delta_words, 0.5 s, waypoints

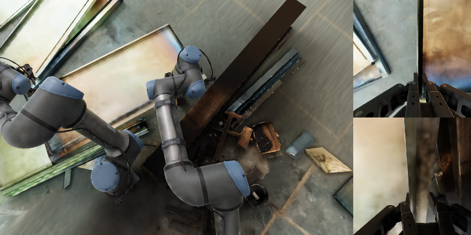R -30 1208 447, -29 94 -18, 49 -1 -87, 38. L -720 1255 475, 4 100 2, 50 -1 -87, 10. Camera 1511, 0 97 26, 100 0 0

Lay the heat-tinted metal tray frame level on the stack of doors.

R left 62 down 97 near 14 ccw 2 close 38 L left 61 down 98 near 31 ccw 2 close 10
